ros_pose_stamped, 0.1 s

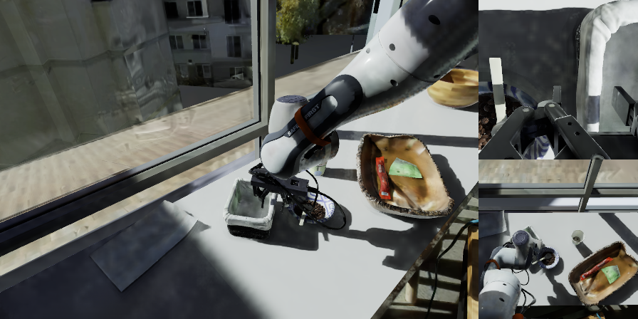R 606 31 70, 10 3 -99, 94 33 11, 56. Camera 318 566 648, 50 -66 -55, -82 -57 -5
pose: {position: {x: 0.6064, y: 0.0312, z: 0.0700}, orientation: {x: 0.577, y: 0.815, z: 0.043, w: 0.031}}
gripper: {position: 0.0556}

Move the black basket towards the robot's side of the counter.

pose: {position: {x: 0.6139, y: 0.0275, z: 0.0645}, orientation: {x: 0.572, y: 0.817, z: 0.054, w: 0.040}}
gripper: {position: 0.0508}
